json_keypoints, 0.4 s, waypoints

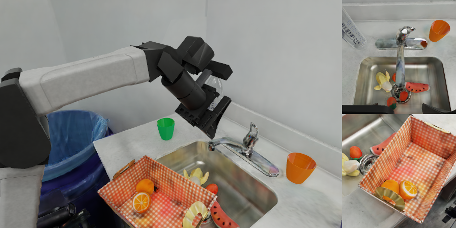R 485 0 215, 65 1 -76, 1 -100 -1, 74. Camera 188 -333 515, 45 75 -49, 85 -53 -4
{"arm": {"points": [407.1, -1.7, 306.1, 484.8, 46.9, 215.4, 485.8, -47.1, 214.6]}}

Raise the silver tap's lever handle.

{"arm": {"points": [394.5, 1.2, 327.0, 474.7, 48.7, 238.1, 475.0, -45.3, 237.7]}}
